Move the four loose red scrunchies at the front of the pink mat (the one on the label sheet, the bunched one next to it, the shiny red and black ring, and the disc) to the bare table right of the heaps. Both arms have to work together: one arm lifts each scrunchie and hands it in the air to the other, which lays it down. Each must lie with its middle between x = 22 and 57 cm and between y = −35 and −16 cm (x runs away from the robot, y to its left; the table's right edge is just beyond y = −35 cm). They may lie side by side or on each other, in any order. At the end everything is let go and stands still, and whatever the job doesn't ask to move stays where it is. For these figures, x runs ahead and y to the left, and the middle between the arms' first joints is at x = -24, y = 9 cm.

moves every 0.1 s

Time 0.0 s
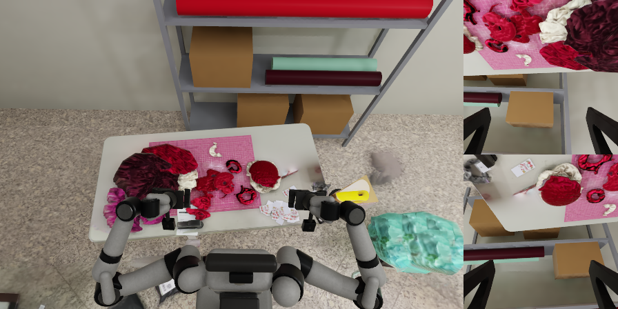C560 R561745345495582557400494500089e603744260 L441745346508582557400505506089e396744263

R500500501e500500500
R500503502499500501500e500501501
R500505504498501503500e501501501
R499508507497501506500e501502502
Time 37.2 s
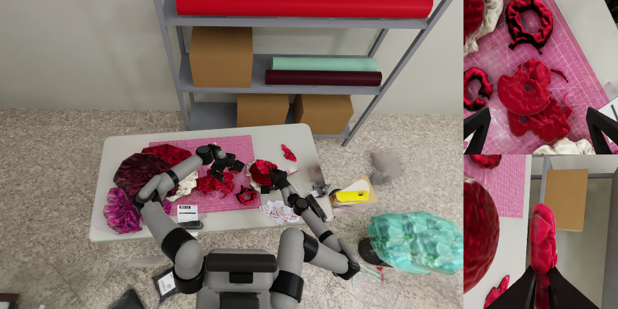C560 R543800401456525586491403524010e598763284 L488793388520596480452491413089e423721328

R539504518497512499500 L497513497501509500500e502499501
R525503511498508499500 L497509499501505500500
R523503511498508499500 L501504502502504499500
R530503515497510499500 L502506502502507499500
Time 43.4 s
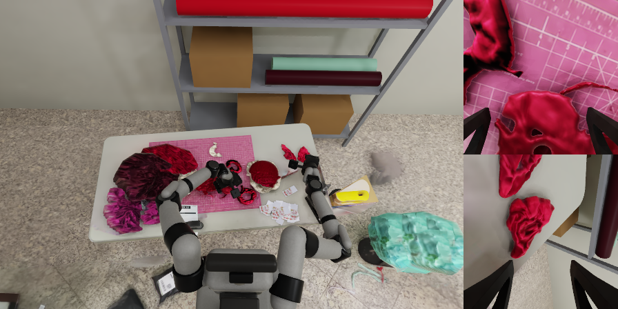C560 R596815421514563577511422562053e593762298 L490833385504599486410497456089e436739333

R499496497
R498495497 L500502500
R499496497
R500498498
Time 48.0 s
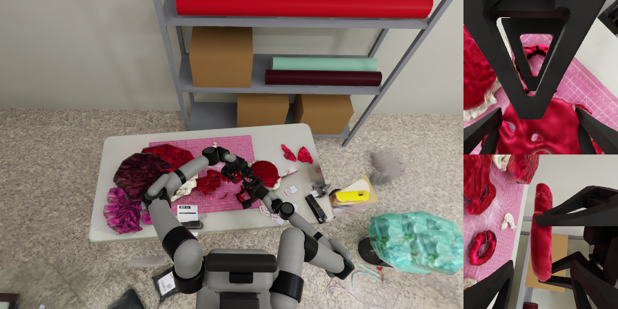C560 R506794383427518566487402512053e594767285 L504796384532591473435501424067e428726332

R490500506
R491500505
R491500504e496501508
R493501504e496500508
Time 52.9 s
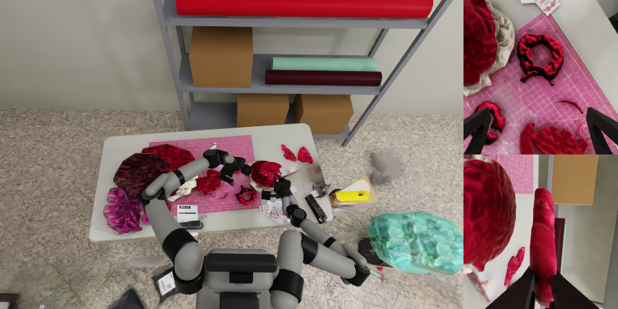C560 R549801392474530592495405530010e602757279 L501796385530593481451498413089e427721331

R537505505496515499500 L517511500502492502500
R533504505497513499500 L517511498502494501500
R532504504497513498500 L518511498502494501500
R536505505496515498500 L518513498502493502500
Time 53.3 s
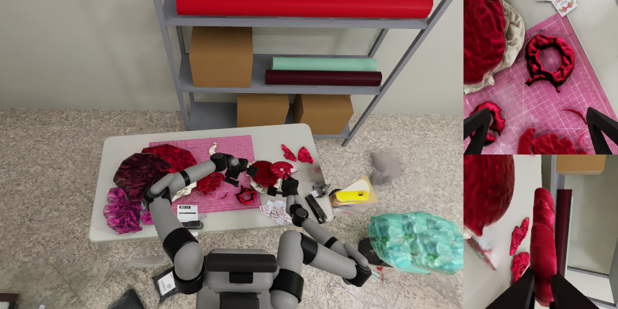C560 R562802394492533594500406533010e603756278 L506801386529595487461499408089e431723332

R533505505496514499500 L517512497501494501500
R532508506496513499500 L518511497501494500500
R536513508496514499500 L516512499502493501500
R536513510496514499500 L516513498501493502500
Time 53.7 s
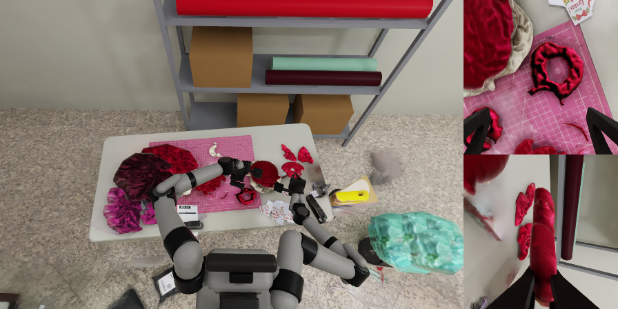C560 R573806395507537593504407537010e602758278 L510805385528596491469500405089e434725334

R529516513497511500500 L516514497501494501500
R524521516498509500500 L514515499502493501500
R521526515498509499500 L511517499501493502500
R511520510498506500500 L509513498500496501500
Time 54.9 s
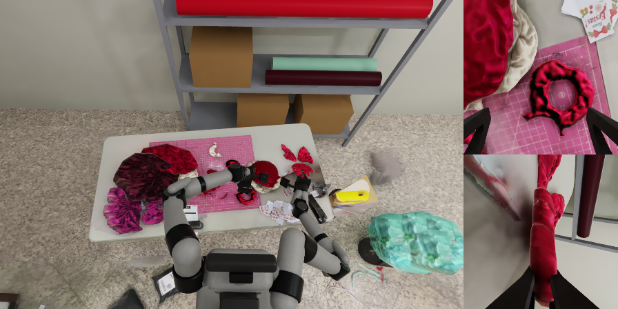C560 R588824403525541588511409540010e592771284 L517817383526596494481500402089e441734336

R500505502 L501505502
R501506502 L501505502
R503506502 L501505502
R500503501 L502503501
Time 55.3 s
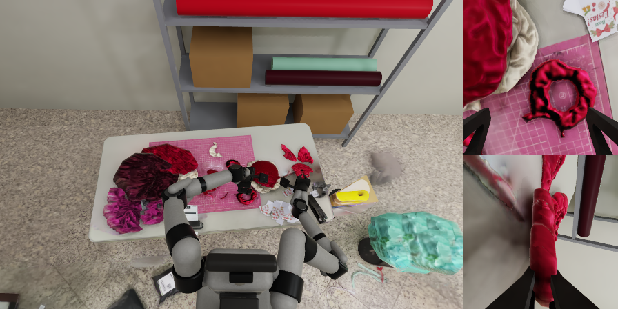C560 R589826404526541588511409539010e591772285 L517818384525597495481499402089e442735336

L502502501
L501501502
L502501502
L501501502
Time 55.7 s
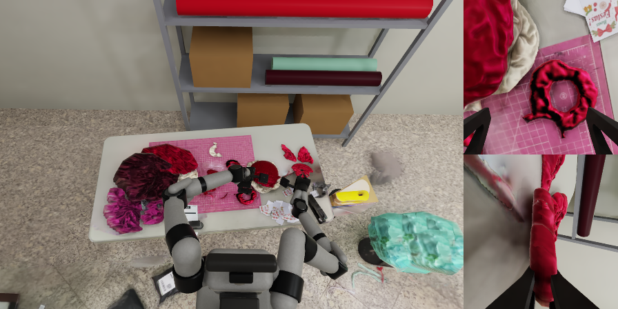C560 R589826404526540588510409539010e590772285 L517819384525597495481500402089e442735336

hold
hold
hold
hold
R500501500500500500540 L499505500500499501460
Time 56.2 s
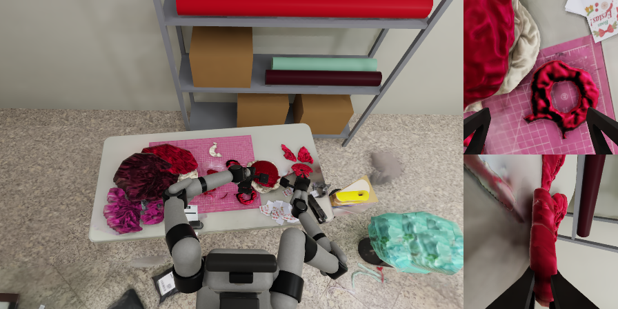C560 R588826404526540588510409539015e590772285 L517819384525597496481501402083e442735336

R500501500500500500540 L498509499500499503460
R501500500500501500534 L499512498500499503470
R502499500500501500514 L499512498500499503490
R500500499493500502500 L499511500501499503500
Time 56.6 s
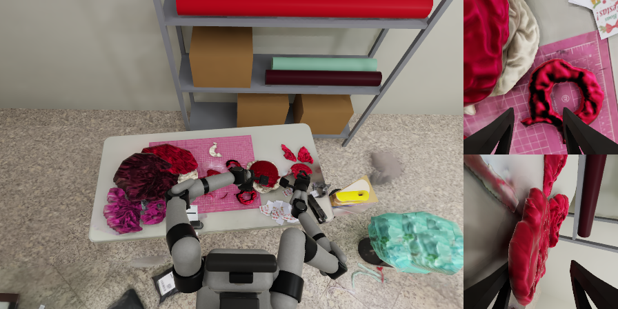C560 R588827404525542587511409541053e591772286 L517823384521598496482500402045e444737336

R500501497486500504500 L498512499501499504500
R500498496483500505500 L499511499500499503500
R502497496483500504500 L500511499
R499499487488500502500 L499511500500500501500
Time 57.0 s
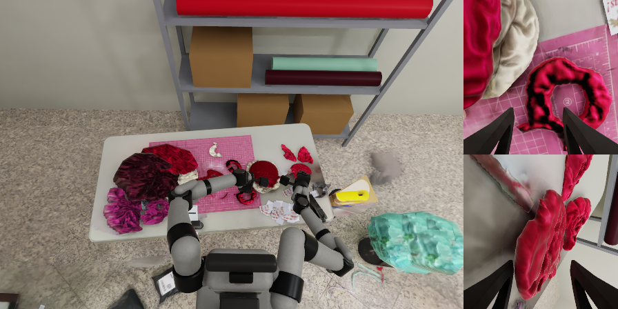C560 R587826402521561577516420558054e595766287 L516828384518598497484500401045e447739336

R497499480494501501500 L499512500
R494492477497501501500 L501512499
R495490477497501501500 L502510499
R497487484 L502507499
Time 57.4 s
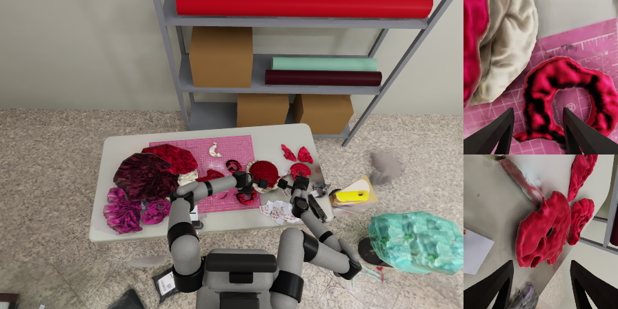C560 R583823395520564574517423561054e599761284 L515832383517599497484500401045e448742336

R501485492 L501505500
R501487494 L501503501
R500487496 L501503500
R501490496 L501502500
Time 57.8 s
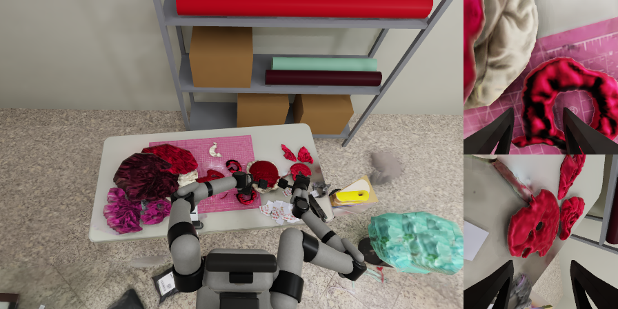C560 R582817394520563575517423561054e601758283 L515834383517599497484500401045e448742336

R501493496 L501502500
R501494496 L501502500
R501495497 L501502500
R501495497
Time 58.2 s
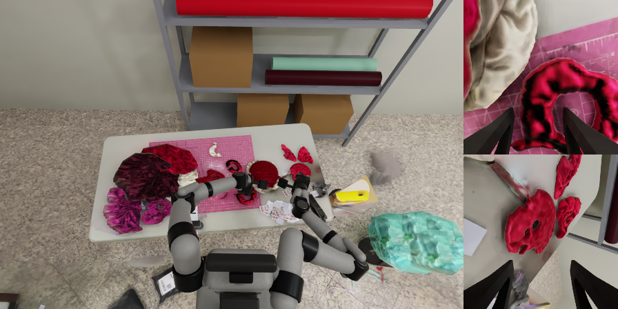C560 R582815393520564574517423561054e602756283 L515835383517599497484500401045e449743336

R501494497 L501501500
R501495498e504489504
R502498498e503491504
R503496500
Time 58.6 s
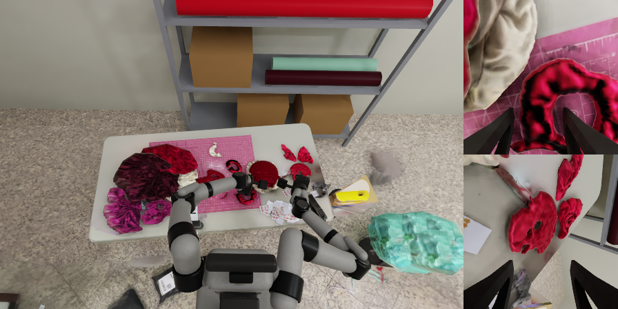C560 R581814392520565573518424563054e603754284 L515835383517599497484500401045e449743336

R504497500
R503499500
R503499500
R502498501
R502499500
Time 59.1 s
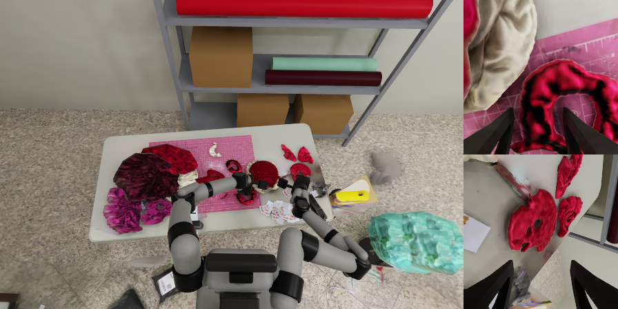C560 R581814392520565573518424562054e603753284 L516835383517598497483500401045e449743336

hold
hold
hold
hold
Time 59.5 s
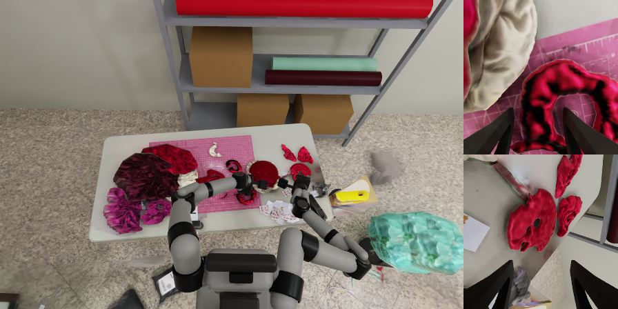C560 R581814392520565573518424562054e603753284 L516835383517598497483500401045e449743336

L500500501500499500466
L500500502500499500466
L500500501500500500478
R500499500 L500500499500500500492
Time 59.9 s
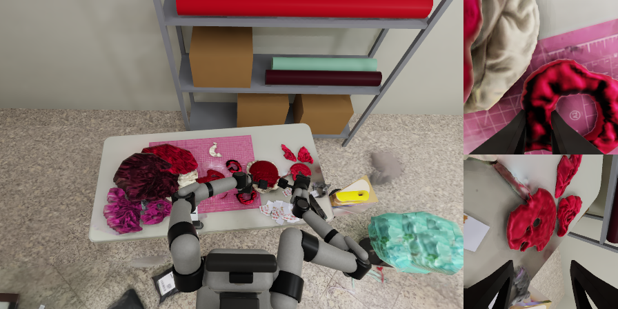C560 R581814392521565573518424562054e603753284 L516835384517599498484500401021e449743336

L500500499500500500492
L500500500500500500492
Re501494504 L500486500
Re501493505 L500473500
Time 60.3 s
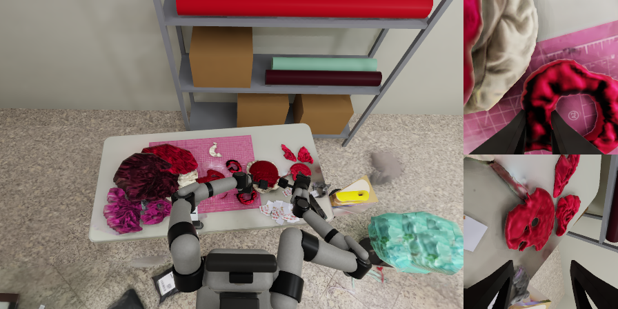C560 R582813392521564574518424562054e603752284 L516835383517598498483501401021e449743336

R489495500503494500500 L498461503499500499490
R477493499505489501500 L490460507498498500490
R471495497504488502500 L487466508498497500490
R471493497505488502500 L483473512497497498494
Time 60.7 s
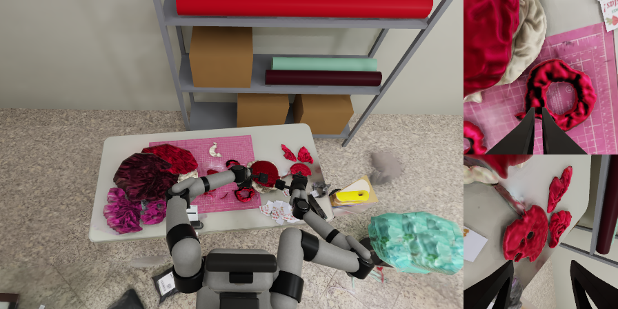C560 R575810392512560579512420559054e604749284 L514820386519598497485500401008e444734337

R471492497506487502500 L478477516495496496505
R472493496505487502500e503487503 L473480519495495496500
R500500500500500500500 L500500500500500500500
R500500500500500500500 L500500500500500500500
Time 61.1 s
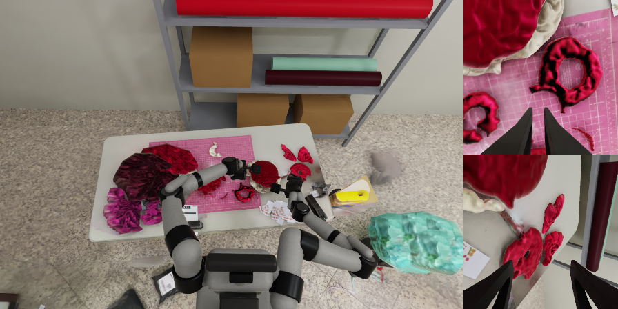C560 R569809391504557582507418557054e605747284 L508815391522597495489498401011e440731336

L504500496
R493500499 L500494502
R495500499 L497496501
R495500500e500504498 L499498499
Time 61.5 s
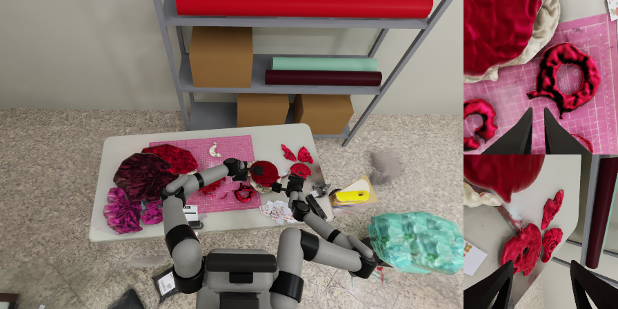C560 R569809392503556582507418556054e605747284 L510815391523597495489498401011e441732336

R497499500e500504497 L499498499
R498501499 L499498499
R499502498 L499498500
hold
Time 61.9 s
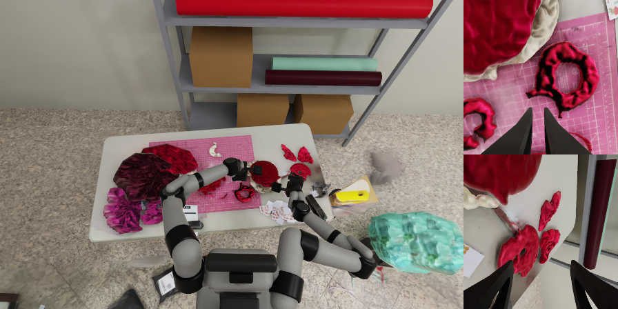C560 R569808392503555583506417555054e605747284 L509815391523597494489497401011e441732336

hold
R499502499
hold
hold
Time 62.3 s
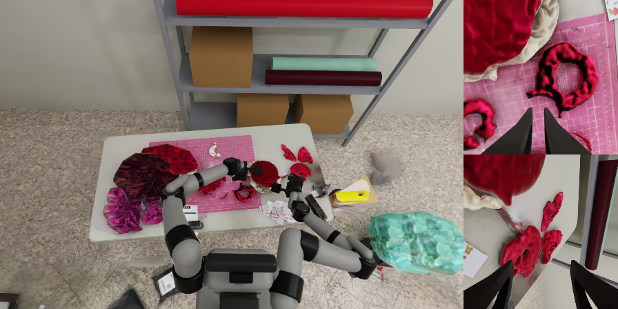C560 R569809391503556583507417556054e605747283 L509815391523597494489497401011e441731336

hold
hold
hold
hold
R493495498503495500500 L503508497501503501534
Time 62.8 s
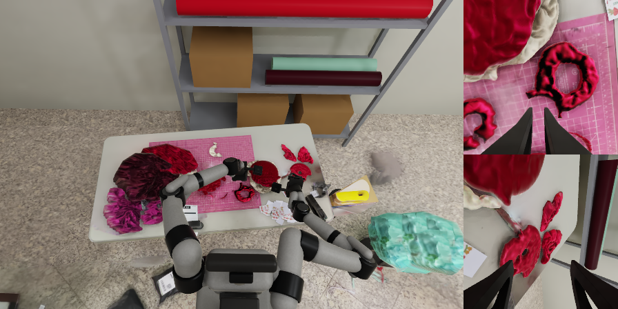C560 R568808391502556583506417556054e605747283 L509815391523597494488497401017e441732336

R487490496506489500500 L505515494502505502534
R485488495508487500500 L507521493502507503521
R488489495508487500500 L509525491502507503500
R486489495508487500500 L510524492502507503500
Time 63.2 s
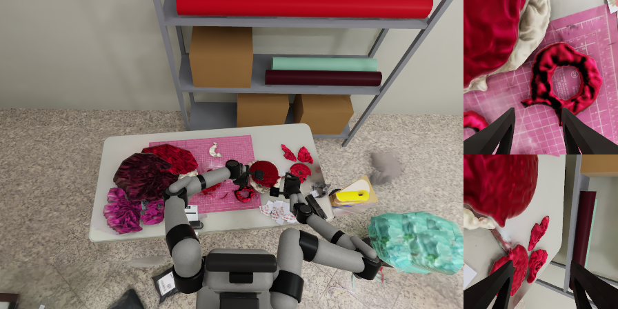C560 R562805390487549587498413549054e606743283 L510820389520598494481498402043e443734336

R487489495508487500500 L509524493502506502500
R488489495508489500500 L506522496502504501500
R491491496507491500500 L504520497
R493493497505492500500 L503517498
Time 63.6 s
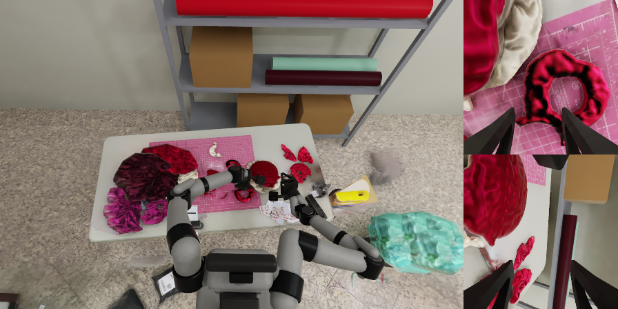C560 R555800388471539587491408538054e607739283 L512828387517598494476499403043e446738337

R498496499503496500500e500493503 L502511499
R500496500503497499500 L503510499
R498494501504497499500 L502510501
R497493501505496500500 L502511500
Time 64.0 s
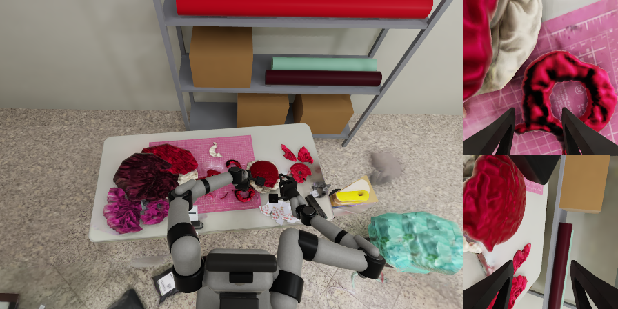C560 R553800387466537586489407536054e607738283 L512831387517598494476499403043e447739336

R498495501504497500500 L502510500
R499495500503497500500 L503509500
R498494500503497500500 L503509500
R499496500503497500500 L503508500
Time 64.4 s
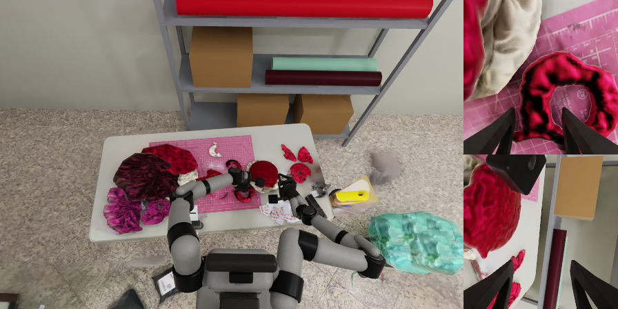C560 R551798386461534586487406532054e607737283 L512834387517598494476498403043e448741336

R502497501 L502505500
R503498502 L502503500
R503498502 L502502501
R503499502 L502502501
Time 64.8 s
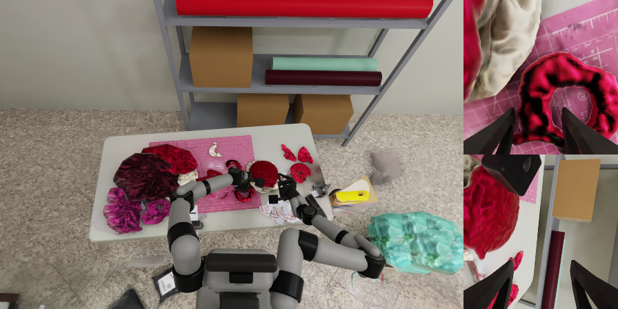C560 R551797387460533586487406531054e607737283 L512834387517598494476499403043e448741336

R503499501 L502502501
R502498501 L502502500
L501502499
hold
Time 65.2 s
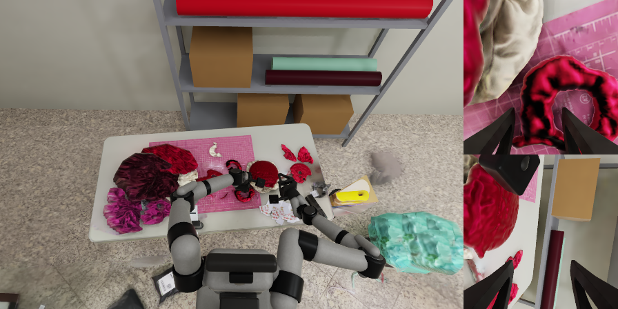C560 R551797387461533586487406530054e607737283 L513835387517598495476500403043e448742336

hold
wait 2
L501502500501501501500
L503504500
L503503499
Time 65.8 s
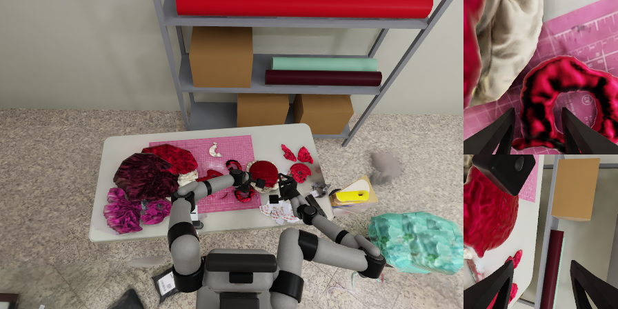C560 R551797387461533586487405530054e607737283 L513835387516599496475500403043e449742336

L502501499
L502501498
L501502498
L502502498
L502501498
L502501498
L502502498
L501502498
L502501498
L502501498
L501502498
L501501498
L503503497
L503504497
L503504497
L503504496
L503504496
L503504496
L503504496
L503504496
L503504496
L503504496
L503504496
L503504496
L503504496
L503504496
L503504496
L502502497499501500467
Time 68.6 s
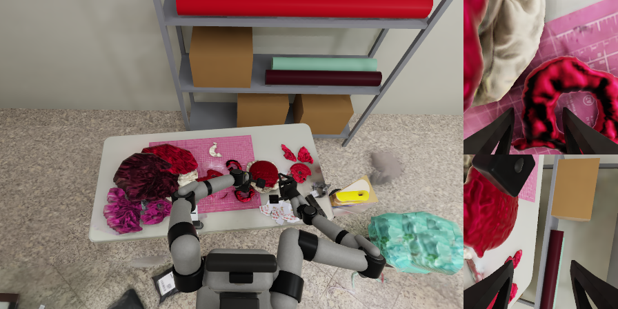C560 R552797387461533586487405530054e607737283 L513835387516599496475501403039e449742336

L501500498499500500467
L500500497499500500479
L499500498500500500492
L499500499500500500492
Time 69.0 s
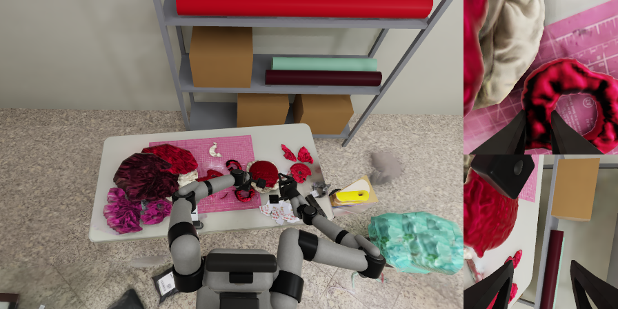C560 R552797387461533586487405530054e607737283 L514835387516599496474501403021e449742336

L499500499500500500492
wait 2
L501488499
L501477499
L498465502
L493459507499498500490
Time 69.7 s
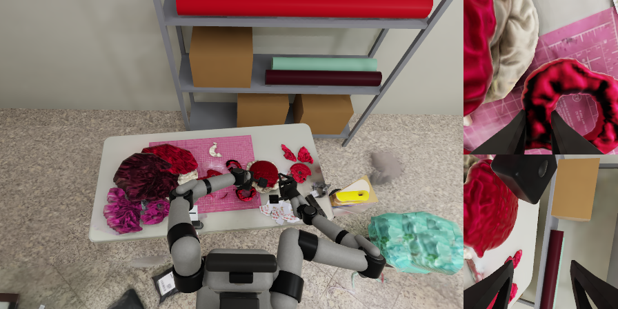C560 R552797387461533586487405530054e607737283 L515828386517598496473501404021e447738337

L492464506498497500490
R484501500501495501500 L485470512497495498490
R469502500503491502500 L479474515495493496490
R463503501503490503500 L474476518495491496490
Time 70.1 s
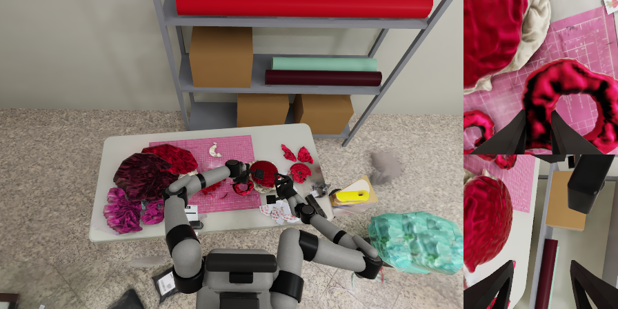C560 R546796387455530584486404526054e607741283 L511818389520598494479498402021e443732337

R464503498502490503500 L475475518495491496490
R463502496502489503500 L477475517495492496490
R464501495502489503500 L476476518495492496490
R465500492502490502500 L480471515496493497490
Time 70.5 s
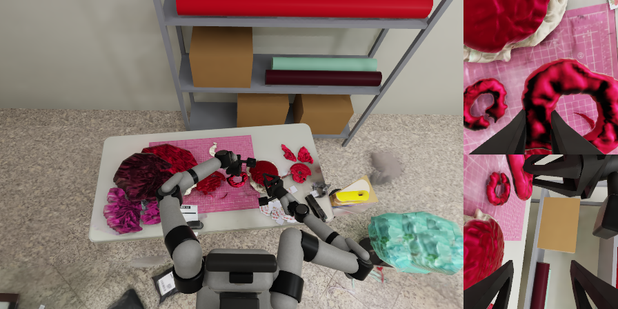C560 R531796386441523577486403519054e603752283 L502809397527596490491492401021e438728336

R464497489502490502500 L486466510497495498490
R466495488502490502500 L491464508498497498490
R466493487502490502500 L494476505
R465492487502490502500 L498489501
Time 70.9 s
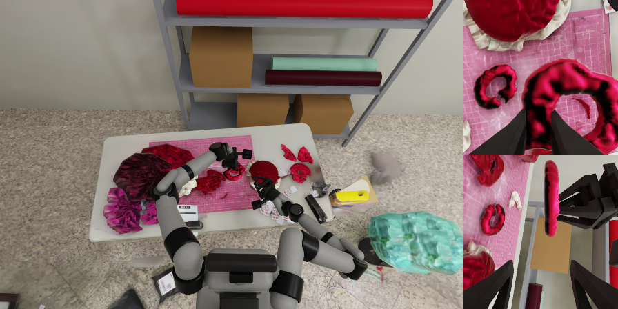C560 R519794382431519570486402514054e601757284 L498799400529595490495492400020e436723335

R468492488501492502500 L501496498
R473497498501495501500 L501497497
R477501506 L500497497
R480502509 L501496498
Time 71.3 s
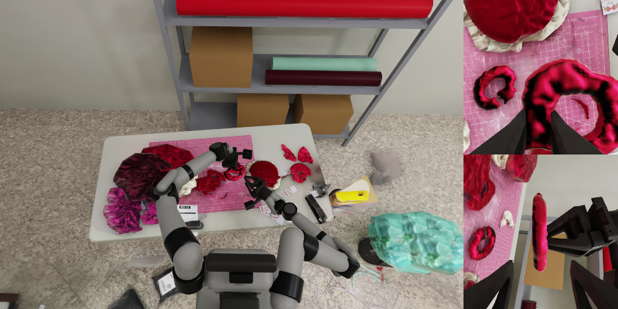C560 R509793382427517566487401511054e597763286 L499799400529595489494491401020e436723335

R484503507 L499497499
R487503505
R489504505
R491503504
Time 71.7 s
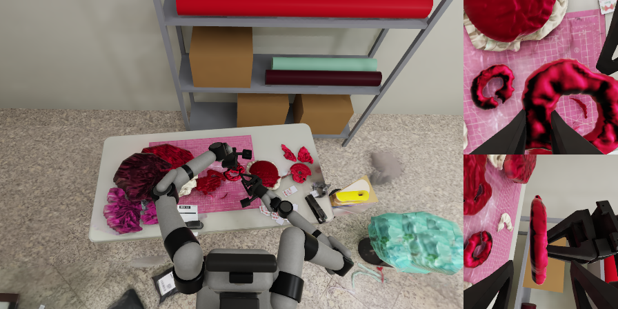C560 R505793385427516566488401511054e594767288 L498799399529595489495490401020e436723335

R492503503
R492503502
R492504502
R492503502
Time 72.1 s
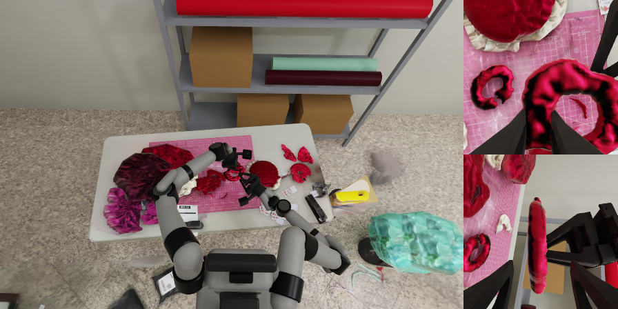C560 R503793387427516566488401511054e592768289 L498799399529595489495490401020e436723335

R493504502
R495503500
R496503499
R497503498
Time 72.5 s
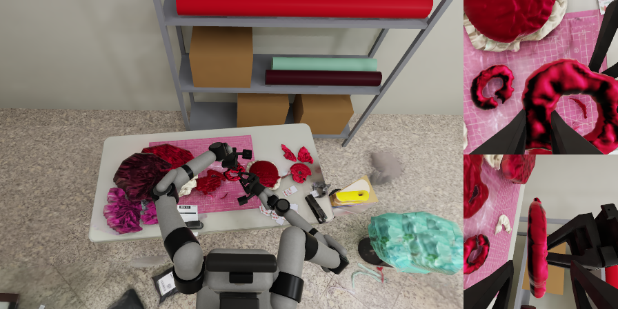C560 R503793387427516566488401511054e591769289 L498799399529595489495490401020e436723335

R497503498
R497503498
R497503498
R498502499
hold
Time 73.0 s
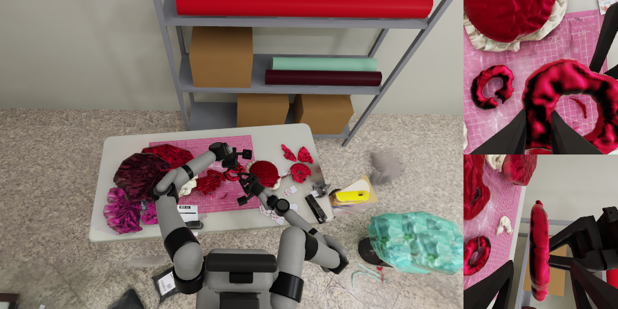C560 R502794387426517566487401511054e591769289 L498799399529595489495490401020e436723335

hold
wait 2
R500500500500499500460
R500500500500499500460
R501500500500500500460
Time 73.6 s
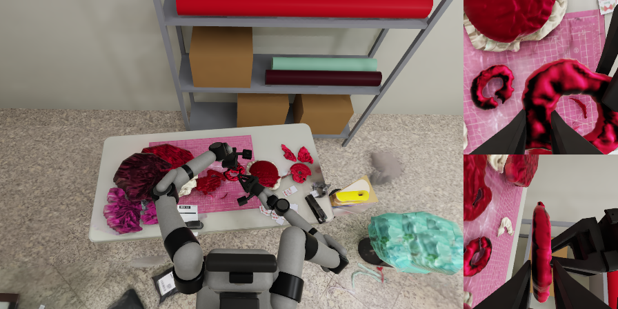C560 R502794387426518565487402511021e591769290 L498799399529595489495490401020e436723335

R500499500500500500480
hold
hold
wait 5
L500501500500500500533
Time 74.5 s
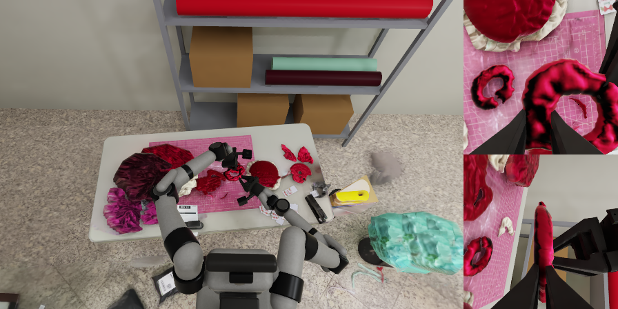C560 R502795387426518565486402512006e591769290 L498798399530595489495490401024e436723335

L500501500500500500533
L500500500500500500525
L500500500500500500506
hold
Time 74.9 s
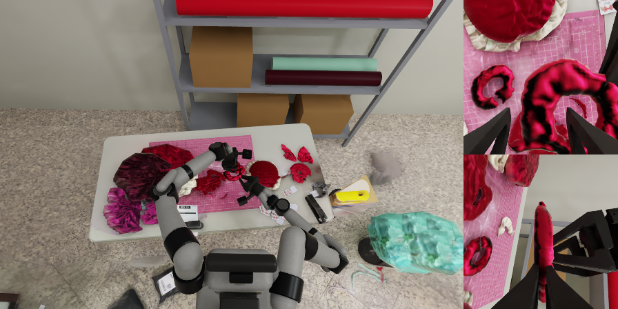C560 R502794387426518565486402511005e591769290 L498798399530595489495490401051e436723335

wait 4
R500503500 L499490501
R500507500 L498481503
R515507498499502500496 L497477503
R529507495499504500496 L498478504
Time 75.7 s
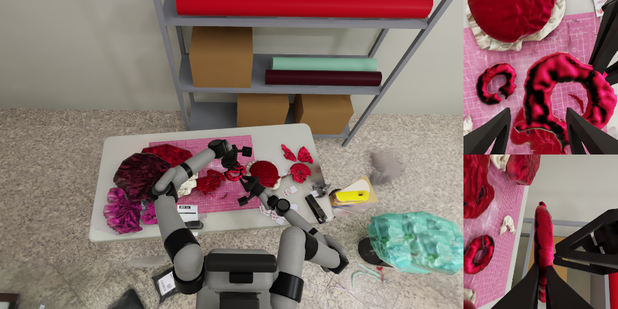C560 R503795387426518565486402512006e591769290 L498794400529595489495490401051e435720335

R528506494499504500496 L498487501
R530505500498508499496 L491492496
R534502504497513500496 L483494491
R532502505498512499496 L480495493
